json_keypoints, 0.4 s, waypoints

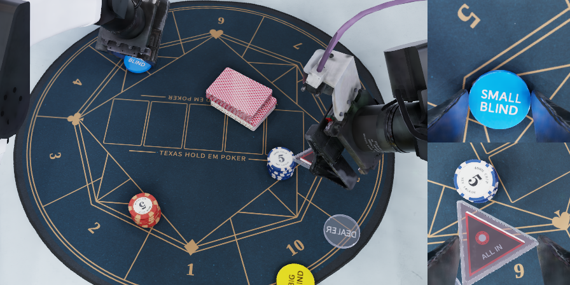R 307 -123 79, 41 62 -67, 86 -50 7, 61. L 533 169 18, 55 -14 -83, -25 -97 -1, 49. Camera -127 16 731, 56 2 -83, 4 -100 0
{"right": {"points": [257.7, -197.2, 159.2, 272.1, -102.9, 75.8, 342.2, -143.4, 81.7]}, "left": {"points": [467.4, 184.9, 117.2, 524.2, 135.3, 17.7, 541.6, 201.8, 18.2]}}

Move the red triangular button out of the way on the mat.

{"right": {"points": [226.0, -144.8, 167.1, 257.2, -62.7, 82.9, 291.6, -84.4, 84.3]}, "left": {"points": [467.4, 183.9, 118.5, 530.4, 154.5, 19.7, 537.2, 181.0, 20.0]}}
